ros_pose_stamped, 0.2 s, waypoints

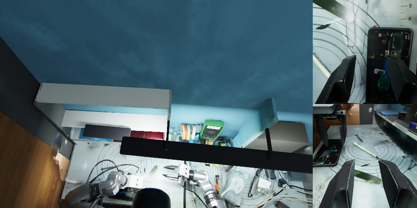R 231 -39 96, 9 99 -13, 100 -9 -1, 29. L 163 112 51, -1 -33 -94, -100 4 -1, 39. Camera 30 1 1137, 47 3 -88, 8 -100 1
right_pose: {position: {x: 0.2308, y: -0.0392, z: 0.0961}, orientation: {x: -0.556, y: -0.504, z: -0.487, w: 0.446}}
right_gripper: {position: 0.0294}
left_pose: {position: {x: 0.1632, y: 0.1123, z: 0.0512}, orientation: {x: 0.684, y: -0.709, z: 0.120, w: 0.120}}
left_gripper: {position: 0.0393}

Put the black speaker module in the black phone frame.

right_pose: {position: {x: 0.2308, y: -0.0392, z: 0.0961}, orientation: {x: -0.556, y: -0.503, z: -0.488, w: 0.447}}
right_gripper: {position: 0.0298}
left_pose: {position: {x: 0.1693, y: 0.1140, z: 0.0534}, orientation: {x: 0.690, y: -0.704, z: 0.118, w: 0.121}}
left_gripper: {position: 0.0403}
